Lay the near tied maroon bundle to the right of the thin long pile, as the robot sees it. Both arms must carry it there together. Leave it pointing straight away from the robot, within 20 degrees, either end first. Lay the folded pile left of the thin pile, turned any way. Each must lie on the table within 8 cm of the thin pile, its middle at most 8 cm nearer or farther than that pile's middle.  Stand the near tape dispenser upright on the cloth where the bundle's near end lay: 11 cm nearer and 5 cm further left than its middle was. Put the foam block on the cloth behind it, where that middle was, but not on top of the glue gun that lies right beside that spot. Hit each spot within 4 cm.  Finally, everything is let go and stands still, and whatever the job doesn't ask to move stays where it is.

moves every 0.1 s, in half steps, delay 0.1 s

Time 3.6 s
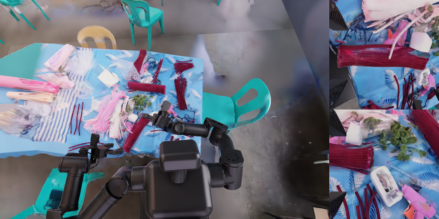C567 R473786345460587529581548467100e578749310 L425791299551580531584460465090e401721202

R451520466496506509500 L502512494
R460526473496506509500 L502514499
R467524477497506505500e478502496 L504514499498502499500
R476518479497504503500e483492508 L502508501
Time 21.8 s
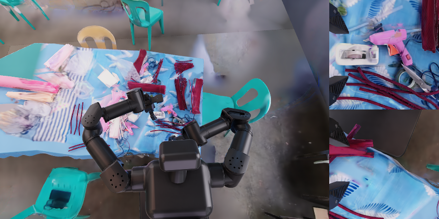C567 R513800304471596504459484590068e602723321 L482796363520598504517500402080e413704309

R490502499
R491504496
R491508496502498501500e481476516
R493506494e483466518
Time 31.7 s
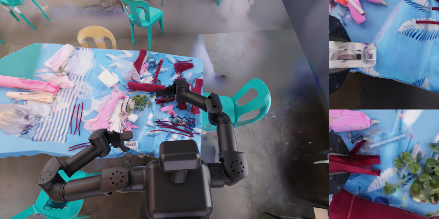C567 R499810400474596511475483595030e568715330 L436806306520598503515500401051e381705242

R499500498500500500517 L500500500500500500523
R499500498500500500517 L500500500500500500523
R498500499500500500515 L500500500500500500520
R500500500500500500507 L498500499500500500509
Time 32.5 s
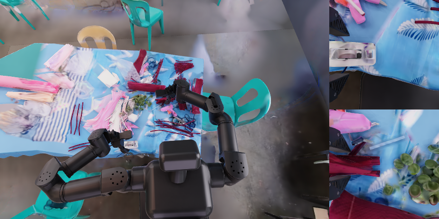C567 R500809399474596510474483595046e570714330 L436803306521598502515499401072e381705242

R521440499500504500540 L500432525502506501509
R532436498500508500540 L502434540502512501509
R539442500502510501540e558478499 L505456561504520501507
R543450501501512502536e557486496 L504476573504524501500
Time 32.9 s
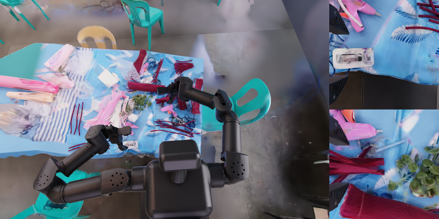C567 R505798398475596511478483596078e578708331 L436790310521598500508498400079e381704243

R532466496499512502524 L501488558501520502500
R537470499500512500514 L501492560501520502500
R541468500502514501506 L503496569501524502500
R547468502502516501500 L499498574503524503500
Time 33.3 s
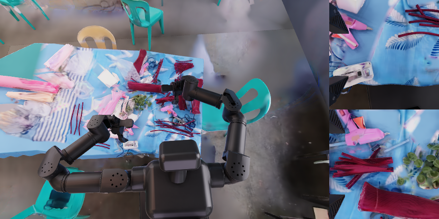C567 R513792398476596513487483598108e587705330 L438788323520598497491499400080e382704256

R544468499500516500500 L502498573501524502500
R546466500500516500500 L502498573501524502500
R545466501502514501500 L502498573501524502500e522516566
R539470502502512501500 L500502570501522502500e525522562
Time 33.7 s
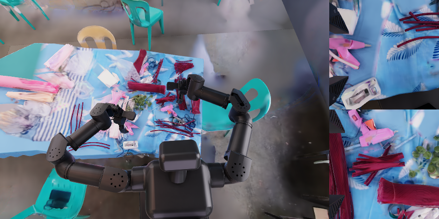C567 R523786397478596516499483599108e595702329 L439787337518598494472499404080e385705271

R533476500501512502500 L504508563500518500500
R527480501501510502500 L500508554500514500500
R518486501 L497506536502508501500
R510490501500504500500 L497508528499506502500
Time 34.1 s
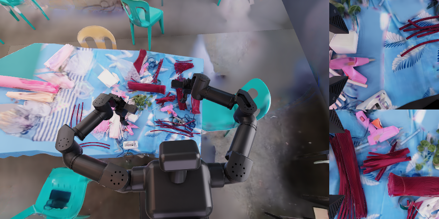C567 R530782397478596518506483598108e600701327 L440788349517598493460500408080e390708283

R508490500 L499510527
R508492502 L500510525500504500500
R506492502500502500500 L497508518
R506494500 L498508514499502502500
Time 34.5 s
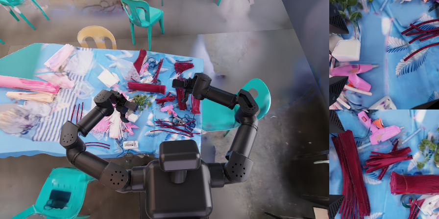C567 R531781397479596518508483598108e601700327 L440789354516598492457500410080e393708287

R504494501 L499508512
R502496501 L497508510
L497510510
L497512510
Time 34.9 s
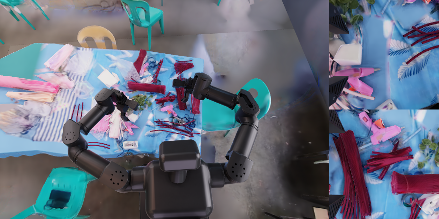C567 R532781397479596518508483598108e602700327 L440790357516598492456499410080e394709290

L498508506
L498504501
hold
hold
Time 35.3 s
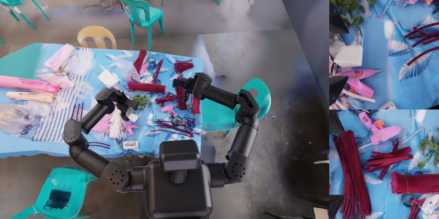C567 R532780397479596518509483598108e602700327 L440791357516598491456499410080e395709291

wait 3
L501512498
L503520497502498499500
L504526493
L502526492
L502524494500496500500
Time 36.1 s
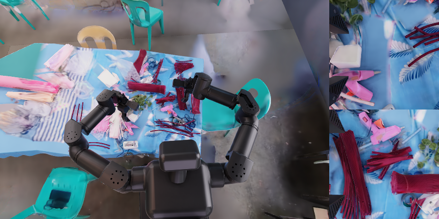C567 R532780397479596518509483598108e602700327 L441795357516598493457501410080e395710290

L503520495
L503516495
L501510496
L501510498
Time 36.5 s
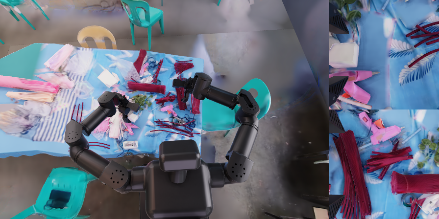C567 R532780397479596518509483598108e602700327 L441799356516598493458501409080e395712290

L501512498500498500500
L503514497
L502510499500498500460
L502504501500498500460
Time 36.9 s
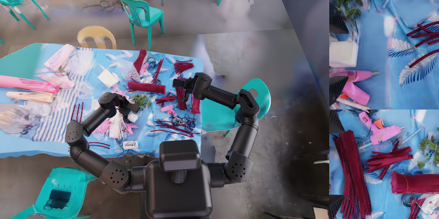C567 R532780397479596518509483598108e602700327 L441801356517598493460501409077e395712290

L500502500500500500460
L502500499500500500460
L502500501500500500460
L500500500500500500460
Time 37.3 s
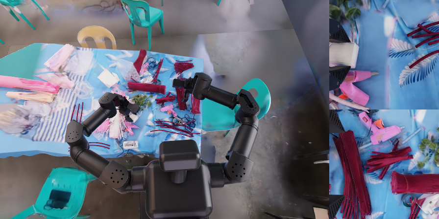C567 R532780397479596518509483598108e602700327 L442801356516598494460501408042e395712290

L500500500500500500460
L500500500500500500460
L502494501
L502488501
L510480492
L516472488
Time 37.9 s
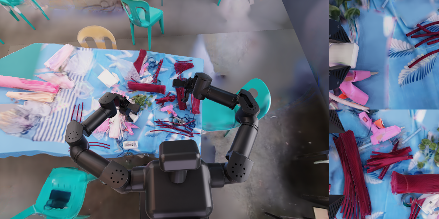C567 R532780397479596518509483598108e602700327 L442800355516598493460500408041e395712289

L528472470
L536476456
L542486443
L541494438
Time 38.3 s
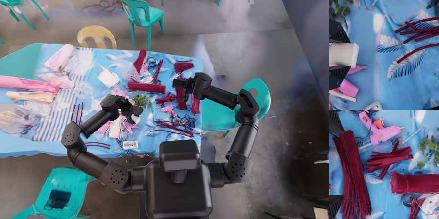C567 R532780397479596518509483598108e602700327 L448796349516598494460500408041e392711286

L529498454
L521504450
L518506441
L515506450
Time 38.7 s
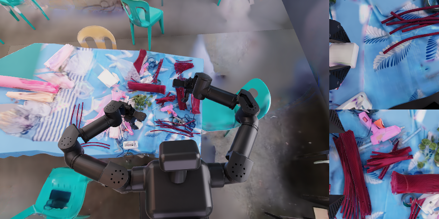C567 R532780397479596518509483598108e602700327 L453796338516598494460501408041e390710282

L509512459
L504518462
L503516466
L499520481
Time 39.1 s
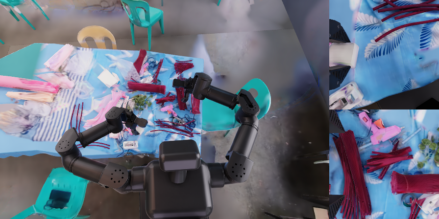C567 R532780397479596518509483598108e602700327 L455798330516598494460501408041e388711278

L496524491
L495524488e500516492
L496516493e500514492
L497512495
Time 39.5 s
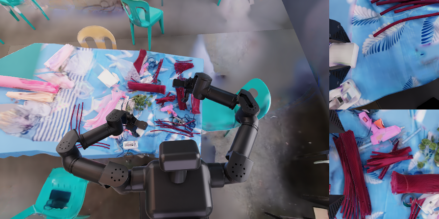C567 R532780397479596518509483598108e602700327 L455802328516598494460501409041e388712277

L498512499
L498514501
L498514499
L498514499
